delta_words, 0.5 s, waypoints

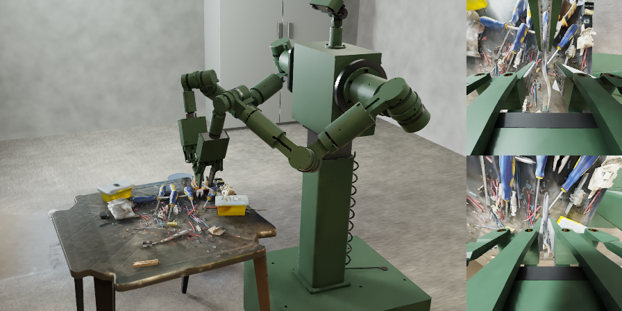R -120 742 1806, 13 95 -27, 92 -1 40, 8. L -98 737 1756, -18 91 38, 91 1 41, 32. Camera 860, 0 34 94, 100 0 0

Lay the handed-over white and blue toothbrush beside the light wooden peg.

R right 0 tipaway 0 close 7 L left 2 down 7 away 4 tipaway 0 open 2
